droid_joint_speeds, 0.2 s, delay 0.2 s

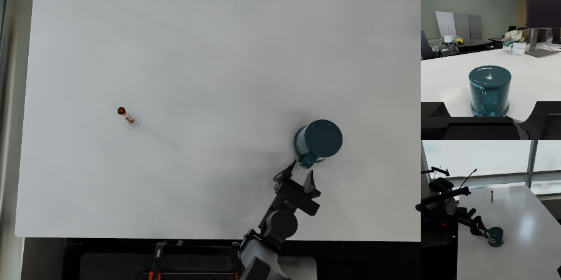R joints -34 121 38 77 0 0, 397 -273 47, 82 -56 -11, -57 -82 1, 47. Camera 325 -28 915, 17 -1 -98, -3 -100 1

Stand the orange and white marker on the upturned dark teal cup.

[0.02, -0.01, -0.03, 0.03, 0.01, 0.00, 0.37]
